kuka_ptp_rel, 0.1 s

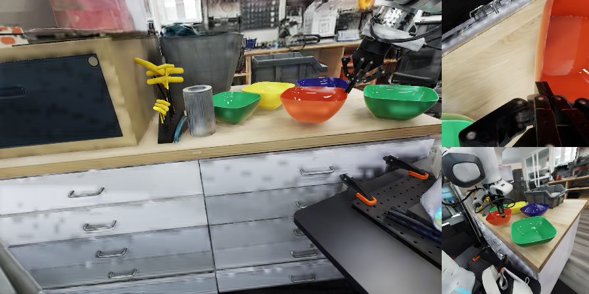R joints -6 -33 -12 -167 18 143 18, 361 -57 119, 24 25 -94, 73 60 34, 2. Camera -102 584 311, 82 -33 -47, -41 -91 -8

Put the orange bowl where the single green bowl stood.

PTP_REL {A1 0.14, A2 0.34, A3 -0.34, A4 -0.23, A5 0.14, A6 0.53, A7 -0.45}
GRIP(0.0)
